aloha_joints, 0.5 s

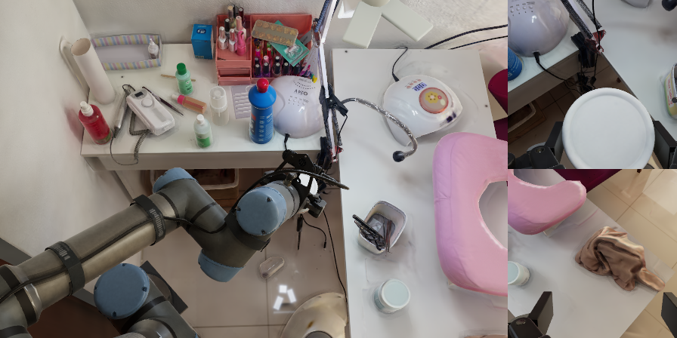R joints -72 -55 -111 -77 81 16, 379 -368 418, 47 -2 -88, -2 -100 1, 88. L joints -91 -68 -136 -32 98 -12, 426 196 234, 55 12 -82, 21 -98 0, 72. Camera 67 -23 1240, 29 30 -91, 72 -70 0
[-1.593, -1.193, -2.375, -0.558, 1.710, -0.215, 0.82, -1.261, -0.957, -1.939, -1.345, 1.415, 0.274, 1.00]

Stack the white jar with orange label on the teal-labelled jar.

[-1.993, -1.481, -2.224, -0.456, 1.839, -0.415, 0.36, -1.261, -0.957, -1.939, -1.345, 1.415, 0.274, 1.00]
